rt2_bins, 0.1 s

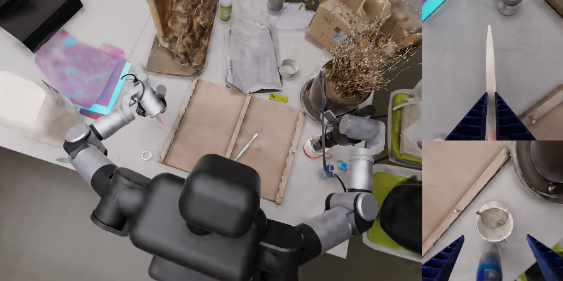R 476 -366 144, 14 13 -98, 70 -71 0, 102. L 386 386 83, 21 26 -94, 79 -62 1, 14. Camera 15 -22 1318, 25 8 -96, 33 -94 0

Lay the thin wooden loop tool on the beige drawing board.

0 128 128 128 128 128 128 0 128 117 128 128 128 121 255
